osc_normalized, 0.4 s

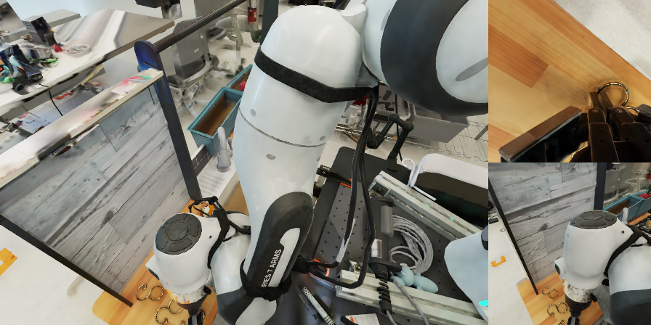R 484 328 128, 0 11 -99, -71 70 8, 6. Camera 313 379 807, 35 -57 -74, -85 -53 0

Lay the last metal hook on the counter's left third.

[-0.003, -0.001, -0.001, 0.007, -0.004, -0.007, 0.48]
